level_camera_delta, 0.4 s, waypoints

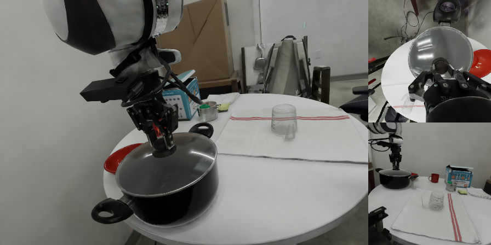R -100 207 394, 1 100 0, -84 1 55, 46. Camera 362, -9 39 92, 98 22 0

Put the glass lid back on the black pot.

R497508501500500501459
